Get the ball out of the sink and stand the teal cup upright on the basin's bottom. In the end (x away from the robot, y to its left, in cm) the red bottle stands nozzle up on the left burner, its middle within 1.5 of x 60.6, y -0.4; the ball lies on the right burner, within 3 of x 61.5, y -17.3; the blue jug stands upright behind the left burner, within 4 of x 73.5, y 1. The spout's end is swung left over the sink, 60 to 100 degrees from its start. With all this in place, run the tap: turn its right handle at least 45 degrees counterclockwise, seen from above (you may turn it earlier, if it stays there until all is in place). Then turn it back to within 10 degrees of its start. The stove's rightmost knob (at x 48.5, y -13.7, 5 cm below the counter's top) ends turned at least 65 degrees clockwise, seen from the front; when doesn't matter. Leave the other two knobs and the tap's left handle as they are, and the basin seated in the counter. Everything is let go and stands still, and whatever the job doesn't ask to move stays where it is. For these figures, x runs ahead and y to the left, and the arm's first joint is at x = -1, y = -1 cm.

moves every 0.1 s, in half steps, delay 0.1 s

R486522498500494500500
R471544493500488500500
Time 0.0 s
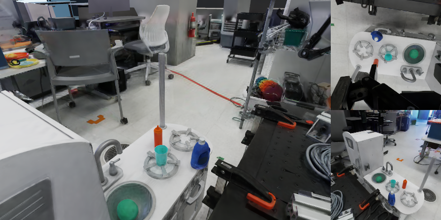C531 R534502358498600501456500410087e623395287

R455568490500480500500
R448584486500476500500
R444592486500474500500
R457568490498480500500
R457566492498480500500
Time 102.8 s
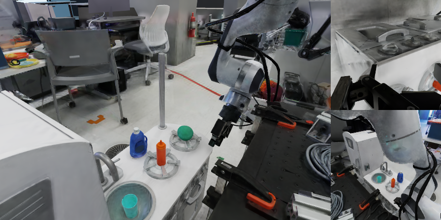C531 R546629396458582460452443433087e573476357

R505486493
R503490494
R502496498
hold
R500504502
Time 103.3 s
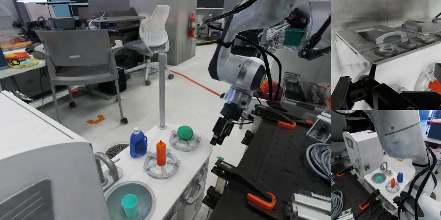C531 R547627395460582460452444433087e571472356

R499506504
R497506504
R497506506
R497506506
R497506506
R497506506
R497506504
R497506504
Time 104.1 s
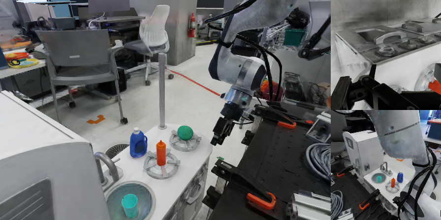C531 R547627395460582460452444432087e571472356

R499506504
R499506504
R499504504
R499504504
hold
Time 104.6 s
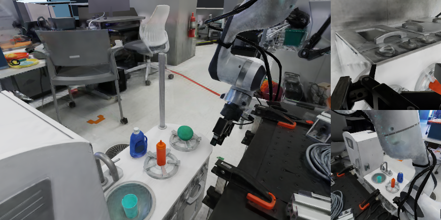C531 R547627395460582460452444432087e571473356

hold
hold
hold
hold
hold
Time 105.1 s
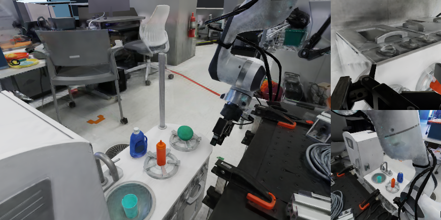C531 R547628395459582460452444432087e572473357

hold
hold
hold
hold
hold
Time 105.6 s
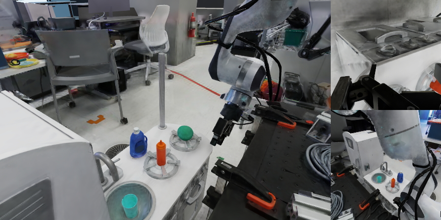C531 R547628395459582460452444432087e572473357

hold
hold
hold
hold
hold
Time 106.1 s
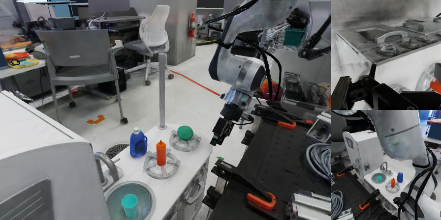C531 R547628395459582460452444432087e572473357

done
